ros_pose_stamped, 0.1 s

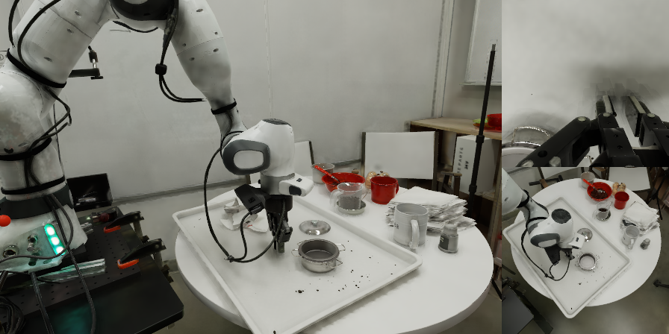R 499 -197 23, -3 1 -100, 29 96 0, 20. Camera 47 -792 485, 51 81 -29, 83 -56 -7
pose: {position: {x: 0.4990, y: -0.1972, z: 0.0234}, orientation: {x: -0.144, y: -0.989, z: -0.002, w: 0.016}}
gripper: {position: 0.0202}

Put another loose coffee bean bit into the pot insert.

pose: {position: {x: 0.5094, y: -0.2041, z: 0.0158}, orientation: {x: -0.136, y: -0.991, z: -0.001, w: 0.003}}
gripper: {position: 0.0201}
